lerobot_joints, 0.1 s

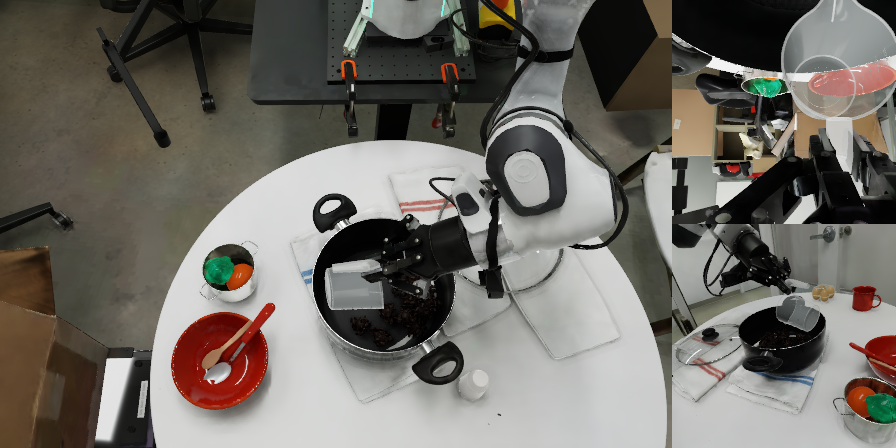R joints 21 37 -14 -110 -58 120 141, 596 -107 206, 3 -83 -56, 100 3 2, 13. Camera 894 -162 947, -45 1 -89, 2 100 0
{"j1.pos": 20.7, "j2.pos": 37.1, "j3.pos": -14.4, "j4.pos": -109.5, "j5.pos": -58.0, "j6.pos": 119.6, "j7.pos": 140.7, "grip.pos": 15}

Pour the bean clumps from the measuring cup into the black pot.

{"j1.pos": 8.8, "j2.pos": 23.8, "j3.pos": -12.0, "j4.pos": -118.8, "j5.pos": -44.6, "j6.pos": 134.4, "j7.pos": 123.2, "grip.pos": 0}
